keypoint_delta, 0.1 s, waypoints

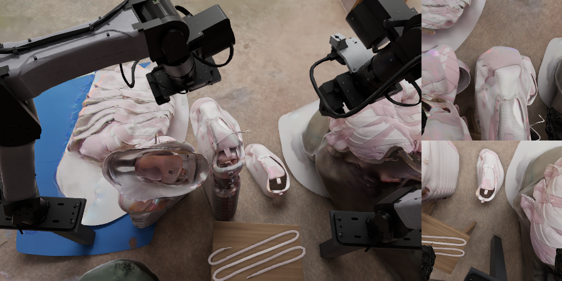R 268 514 354, -8 97 21, 91 -1 41, 93. L -53 551 418, 3 94 33, 93 -15 34, 93. Camera 1085, 0 89 46, 100 0 0

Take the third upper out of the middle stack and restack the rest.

R499500501496500498505500501 L497498497500503500491500497
